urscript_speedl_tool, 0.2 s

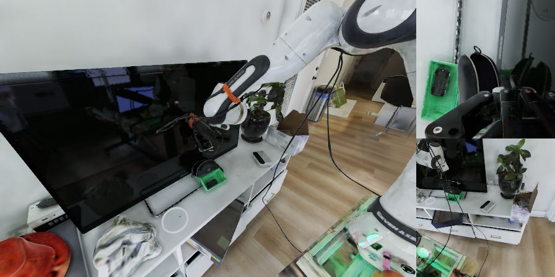R -46 457 607, -37 93 -4, -70 -25 67, 6. Camera 681, 1 53 85, 100 -2 0

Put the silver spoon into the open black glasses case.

speedl(in_tool([0.028, 0.017, -0.002, -0.04, 0.04, 0.07]), a=5)
rq_move(255)
